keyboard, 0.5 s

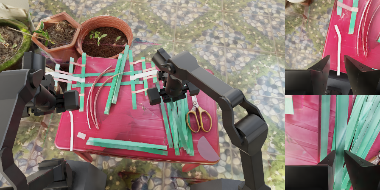R 128 744 342, 3 100 -3, 97 -2 25, 11. L -278 663 265, -1 99 12, 99 -1 16, 23. Camera 794, 2 90 44, 100 -2 0

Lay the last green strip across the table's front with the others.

R> a83 r9 s71 q27 j1 x11 L> x1
